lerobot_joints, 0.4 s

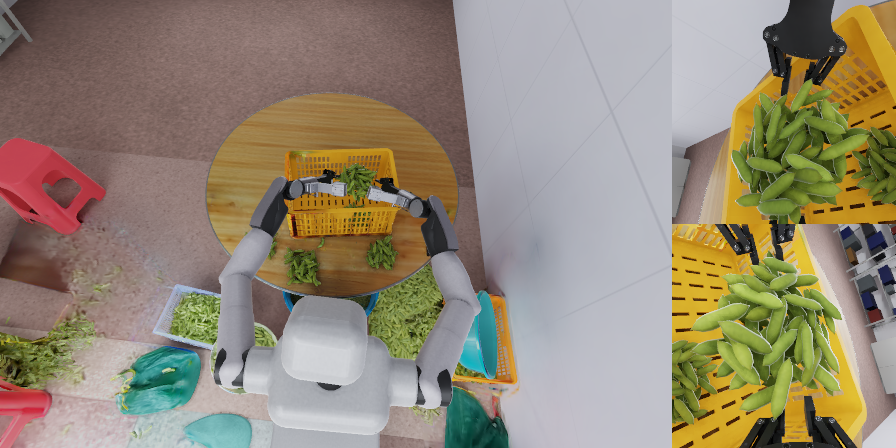R joints 65 30 -58 -54 2 -1 36, 721 -115 228, 70 54 -47, 66 -22 72, 17. L joints -66 16 50 -47 13 -2 -44, 724 42 232, 63 -56 -53, -68 -7 -73, 17. Camera -107 -1 1309, 51 2 -86, 9 -100 2
{"right_j1.pos": 65.3, "right_j2.pos": 29.9, "right_j3.pos": -57.9, "right_j4.pos": -53.9, "right_j5.pos": 2.0, "right_j6.pos": -0.9, "right_j7.pos": 35.6, "right_grip.pos": 24, "left_j1.pos": -66.1, "left_j2.pos": 16.2, "left_j3.pos": 50.5, "left_j4.pos": -46.9, "left_j5.pos": 12.8, "left_j6.pos": -2.2, "left_j7.pos": -43.6, "left_grip.pos": 25}

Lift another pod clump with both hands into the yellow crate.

{"right_j1.pos": 65.6, "right_j2.pos": 25.6, "right_j3.pos": -58.7, "right_j4.pos": -46.3, "right_j5.pos": 1.2, "right_j6.pos": -5.8, "right_j7.pos": 34.0, "right_grip.pos": 25, "left_j1.pos": -67.3, "left_j2.pos": 12.1, "left_j3.pos": 51.4, "left_j4.pos": -37.7, "left_j5.pos": 13.6, "left_j6.pos": -8.0, "left_j7.pos": -40.7, "left_grip.pos": 25}
